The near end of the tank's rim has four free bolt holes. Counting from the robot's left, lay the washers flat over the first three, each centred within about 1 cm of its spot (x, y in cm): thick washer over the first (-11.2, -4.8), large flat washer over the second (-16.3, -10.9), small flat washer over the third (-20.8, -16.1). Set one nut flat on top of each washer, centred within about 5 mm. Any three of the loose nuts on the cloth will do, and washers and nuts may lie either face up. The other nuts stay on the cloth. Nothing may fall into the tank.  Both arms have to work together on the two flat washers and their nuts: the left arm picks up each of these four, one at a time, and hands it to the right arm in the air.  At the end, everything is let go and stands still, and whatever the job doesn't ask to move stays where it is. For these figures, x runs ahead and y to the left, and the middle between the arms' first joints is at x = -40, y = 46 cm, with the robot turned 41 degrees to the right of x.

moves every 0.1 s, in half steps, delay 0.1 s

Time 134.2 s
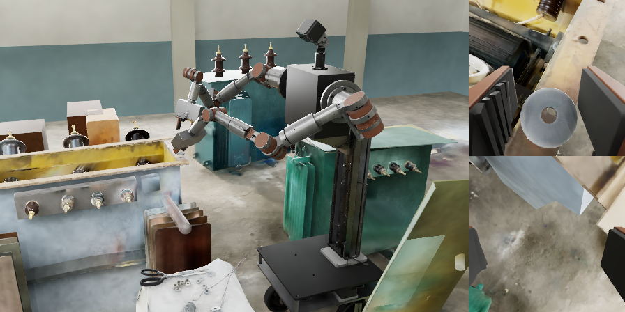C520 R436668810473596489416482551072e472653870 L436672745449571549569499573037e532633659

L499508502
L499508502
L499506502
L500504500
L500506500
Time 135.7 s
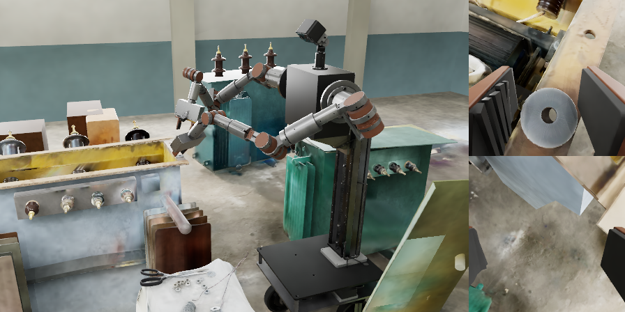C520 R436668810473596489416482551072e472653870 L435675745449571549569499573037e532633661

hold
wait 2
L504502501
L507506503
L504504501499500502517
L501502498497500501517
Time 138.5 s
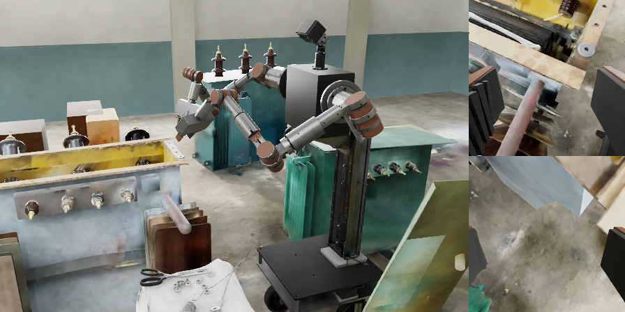C520 R436668810473596489416482551072e472653870 L447644708449572547568501573053e532631626

hold
hold
L493510485501498498500e504510495
L479540443500492496500e515534488
L467582383496482492500e532564482
L470630329495472485500e550588474
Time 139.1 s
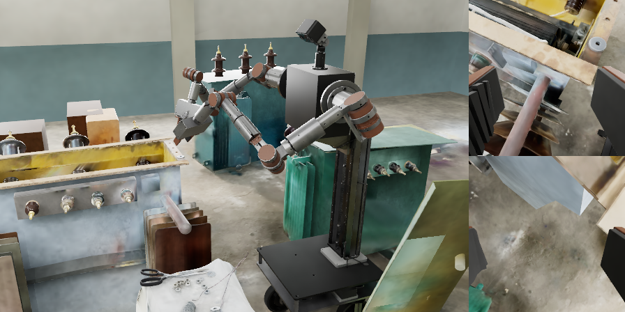C520 R436668810473596489416482551072e472653870 L444649699448573545565500576053e535636625

L490674287491466478500e566604471
L524710257487464472500e581608472
L571732247483464466500e595608474
L556640355491478478500e557560485
L581634364492480476500e560552488
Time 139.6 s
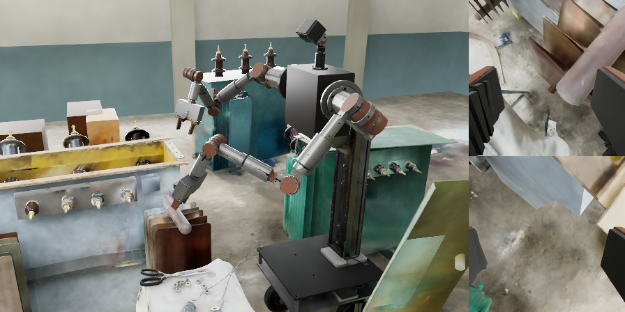C520 R436668810473596489416482551072e472653870 L448693646455586522542499591054e552659618

L629676315485478467500e582566486
L662686313485476460500e591566485
L641634367490482469500e572546490
L591576423494490481500e544526495
L536530471498496493500e518510498
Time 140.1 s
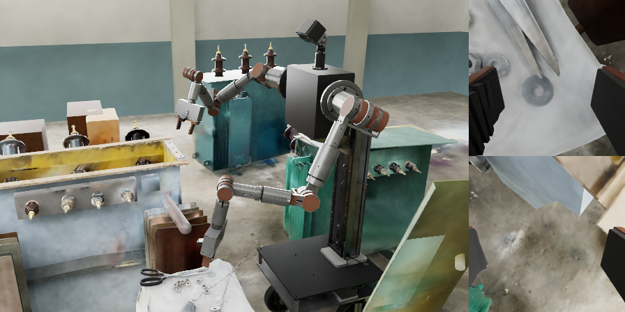C520 R436668810473596489416482551072e472653870 L481733604479598505524500597054e571674615

L506504496
hold
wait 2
R500500496e498500499
R499498487496502499500e498498495
R499496474491506497500e495498490
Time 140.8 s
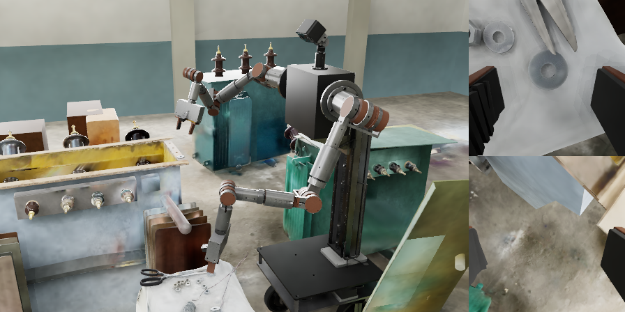C520 R436668810473596489416482551072e472652870 L483735602480598505523500597054e573675615

R498494461487508495500e493496485
R496490447485510494500e489492479
R497488435482512491500e486488474
R498484425478512490500e483486470
R502480415477514487500e482484468
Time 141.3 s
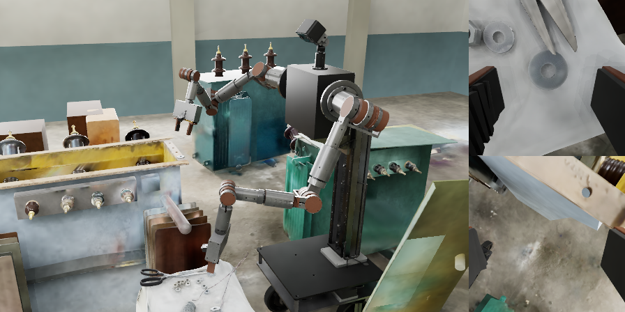C520 R436666797477595478421495561072e469650865 L483735602480598505523500597054e573675615

R504476408476518485500e480480463
R505470401475520482500e479478458
R509466397474520479500e480474456
R513462392474522478500e478468456
R515460390476524474500e479464454
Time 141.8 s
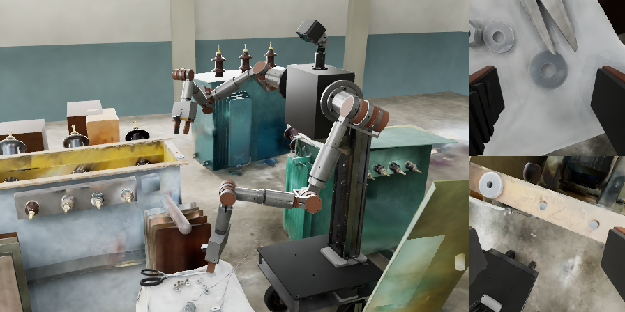C520 R437659771487590459435524573072e464645855 L483735602480598505523500597054e573675615

R517456391476526472500e479460454
R521452393479526471500e480456452
R523450393482526468500e480450450
R522448395482528468500e481448453
R521448399484530468500e484446456
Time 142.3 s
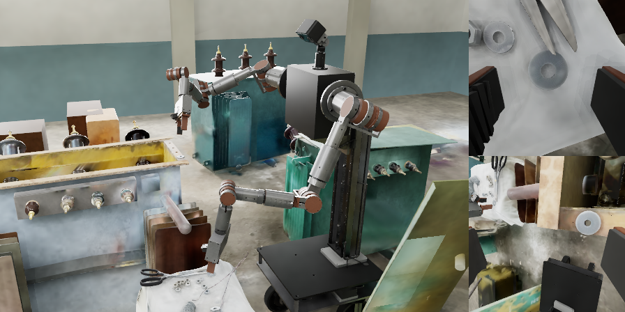C520 R442647741499582443467554578072e459634842 L483735602480598505523500597054e573675615

R520448405487530467500e486442456
R518448411489530466500e488440457
R514448416491532467500e491440460
R510448421490532469500e492438463
R506450427492532471500e495440468
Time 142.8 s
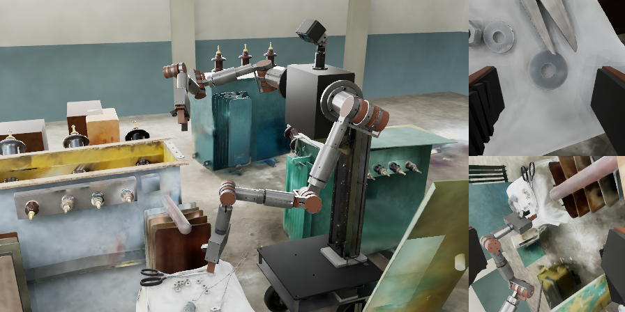C520 R446634717505574433511566574072e456619831 L483735602480598505523500597054e573675615

R501454434493532474500e499440470
R497454439492530476500e500442472
R494454447492530476500e503444475
R490456452493528478500e504446478
R488460459494526481500e505450481
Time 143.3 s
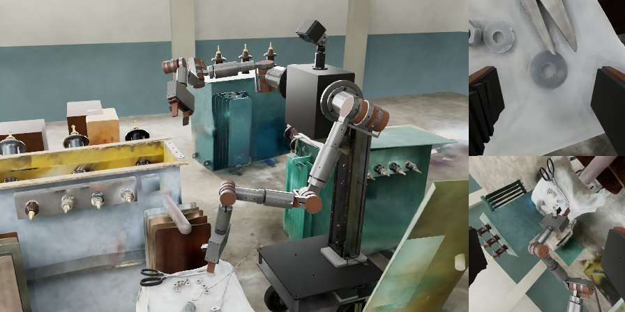C520 R446623702502569427546564562072e455605824 L483735602480598505523500597054e573675615

R487462465494524483500e506454485
R487464472493520485500e504462489
R488470476493518489500e506468489
R489476483495514492500e505474491
R492482488498510493500e505480493
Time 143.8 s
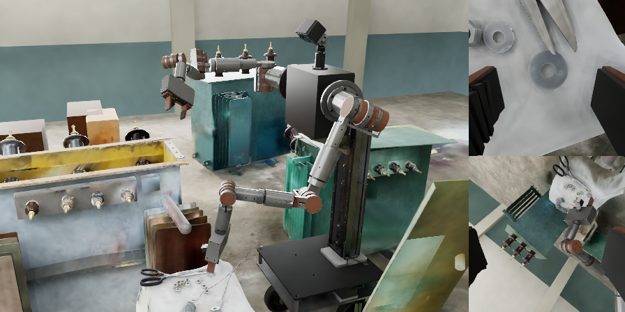C520 R442613692496564423568558544072e457594820 L483735602480598505523500597054e573675615

R494490493499506497500e502488494
R500494496e501496498
hold
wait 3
L500506500500500500495
L500512500500500500495
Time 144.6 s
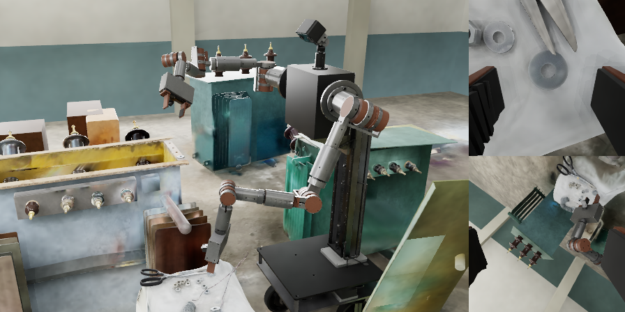C520 R441611691494563423571557541072e457591819 L483735602480598505523500597054e573675615

L502512501
L502510501
L501510503
L501510503
L502510501
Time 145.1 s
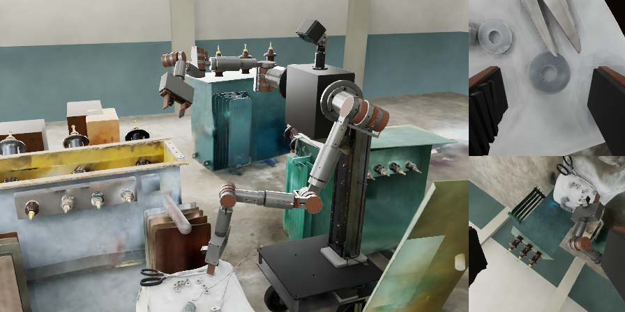C520 R441611691494563423571557541072e457591819 L483737602480598505523500597049e573675615

L502508501
L502506501
L500506500
L500506500
L500504500
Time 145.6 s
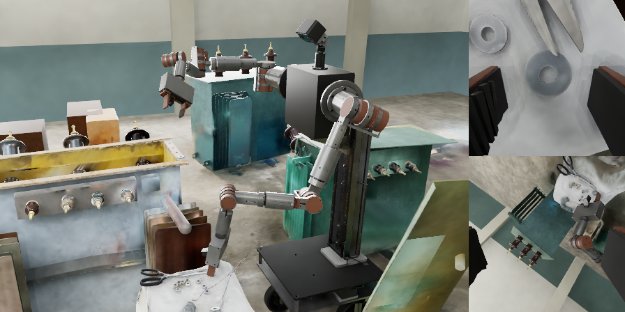C520 R441611691494563423571557541072e457591819 L483739602480598505523500597049e573675615

L500504500
L502504501
L502506501
L500506500
L500504500
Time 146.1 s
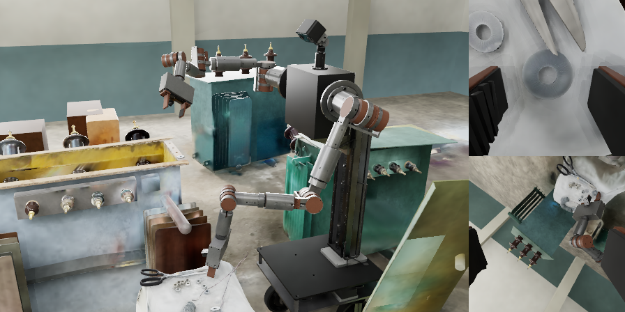C520 R441611691494563423571557541072e457591819 L484740602480598505523500597049e574676615

L500504500
L500506500
L500506500
hold
hold
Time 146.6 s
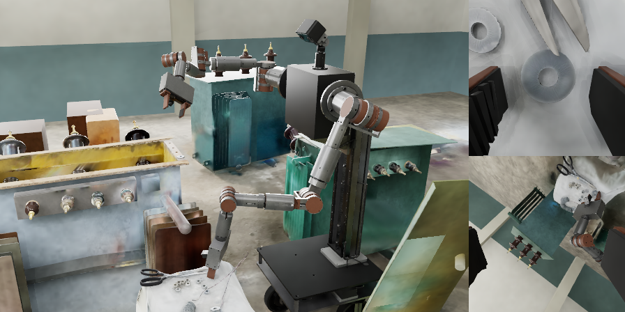C520 R441611691494563423571557541072e457591819 L483741602480598505523500597049e574676615

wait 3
L499502502
L497504501
L498504499
L500502500
L499502502500500500495
L499502502500500500495
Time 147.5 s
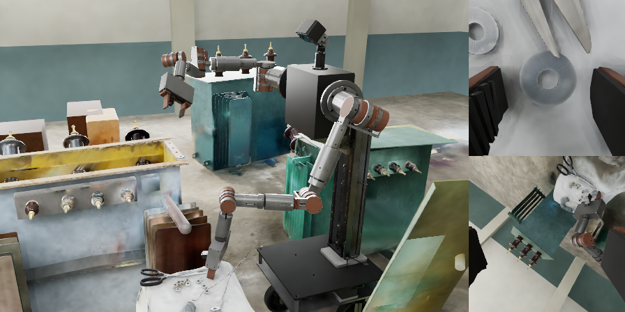C520 R441611691494563423571557541072e457591819 L483742602480598505523500597049e573675616

L500500500500500500491
L500500500500500500491
L500500500500500500491
L500500500500500500491
L500500500500500500491
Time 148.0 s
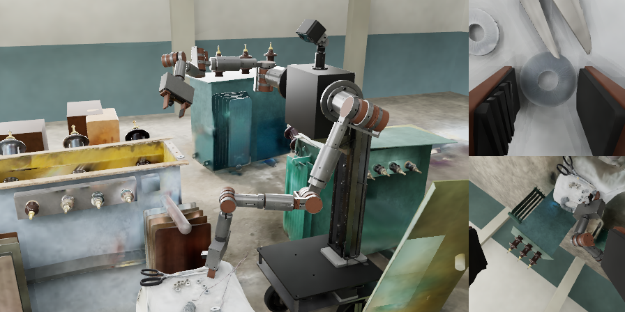C520 R441611691494563423571557541072e457591819 L483742602480598505523500597032e573675616

L500500500500500500491
L500500500500500500491
L500500500500500500495
L500500500500500500495
L500500500500500500495
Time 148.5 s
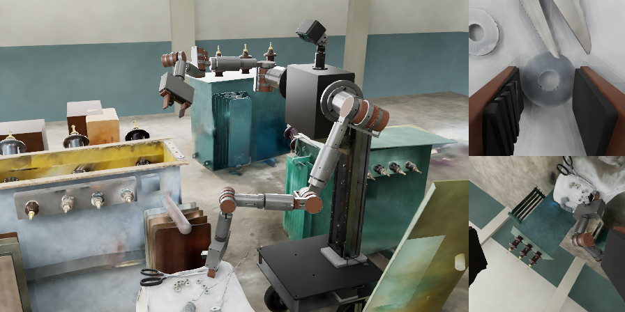C520 R441611691494563423571557541072e457591819 L483742602480598505523500597029e573675616

L500500500500500500506
hold
hold
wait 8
L509486499
L517474496
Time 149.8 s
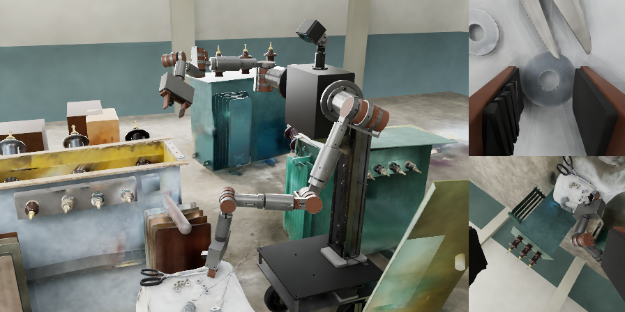C520 R441611691494563423571557541072e457591819 L483742602480598505523500597029e573675616

L514452503507500503500
L511432511512498507500
L499414521519498511500
L489402534525498514500
L484402543527498514500
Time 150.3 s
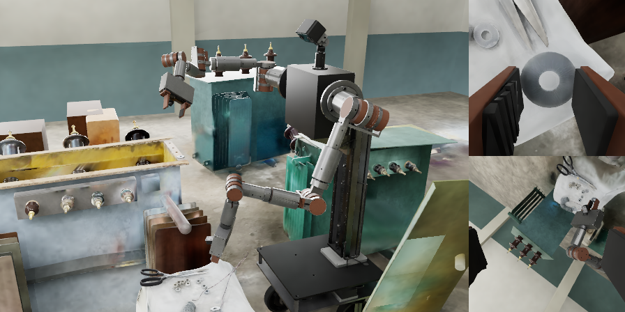C520 R441611691494563423571557541072e457591819 L486725607475596516523490597029e576676615

L478402547527498514500
L475404550527496512500
L473406554529496515500
L470406557529498515500
L470410557527498514500
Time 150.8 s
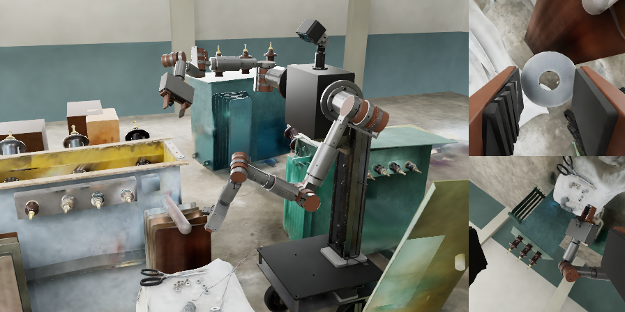C520 R441611691494563423571557541072e457591819 L481702619464586536523470593029e571674618

L469410559527498514500
L469412561527498512500
L468410563529498515500
L468412563529498515500
L467414565527498514500
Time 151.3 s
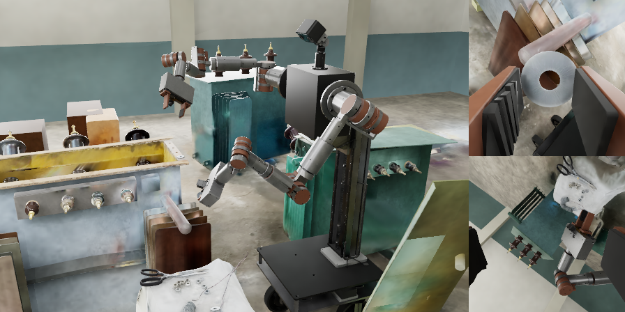C520 R441611691494563423571557541072e457591819 L473679635454569556526450583029e563671626

L467414567527498514500
L469416565527498512500
L469416567527498512500
L469416567529498515500e489494530
L468416569529498515500e493496523
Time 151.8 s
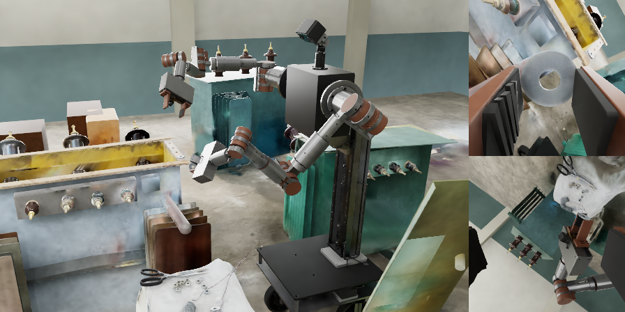C520 R441611691494563423571557541072e457591819 L463653654444543571532432567029e556667638

L469420567527498512500
L468418569527498512500
L469420567527498514500e495496526
L468420569527498514500e498500516
L472426571526500512500
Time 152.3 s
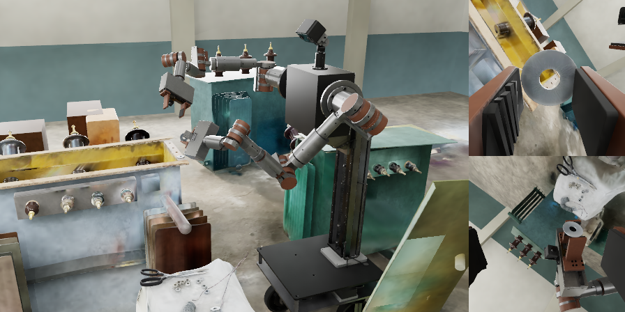C520 R441611691494563423571557541072e457591819 L453631671437515576540422548029e553665647

L469422572527500512500
L472430564524500511500e497494520
L479444552520500510500e501502498
L483462539512500507500
L489470530509500505500
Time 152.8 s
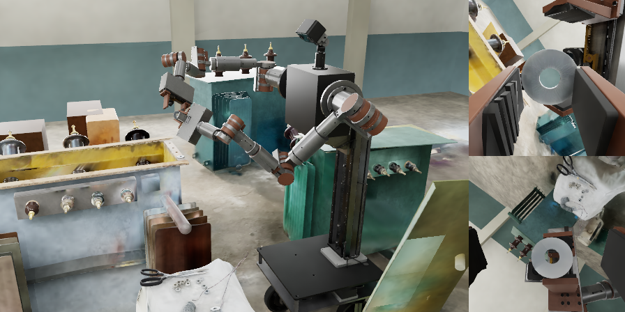C520 R441611691494563423571557541072e457591819 L446613687436492577548418531029e552664653

L495486513506500502500e502506488
L499496504e503508480
hold
hold
hold
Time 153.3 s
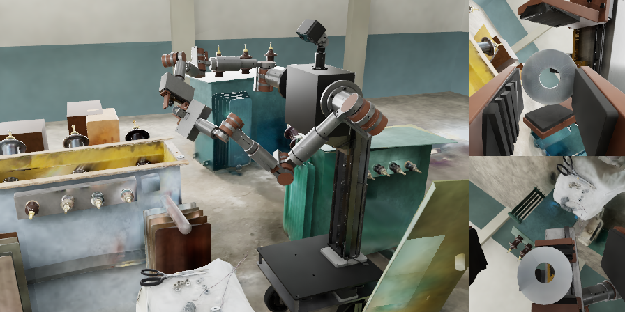C520 R441611691494563423571557541072e457591819 L445610690437488576549418528029e552663652

R500500500500500500495
R499502502500500500495
R500500500500500500491
R500500500501500498491
R500500500500500500491
R500500500500500500491
